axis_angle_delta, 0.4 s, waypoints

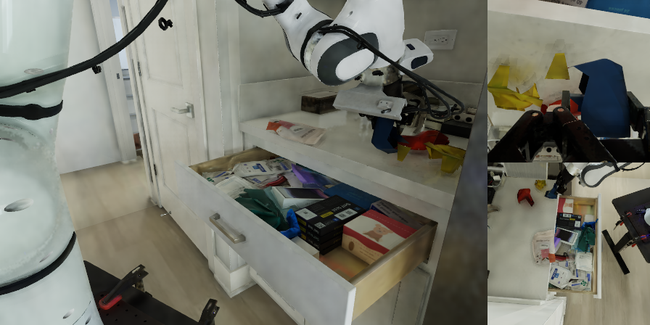R 662 -336 113, 57 -14 -81, 29 96 4, 55. Camera -122 -368 316, 81 45 -38, 48 -88 -3

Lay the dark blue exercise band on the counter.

position: 6.3 -2.6 -1.2; rotation: -0.39 -0.77 -0.51 14.4; gripper: 1.8
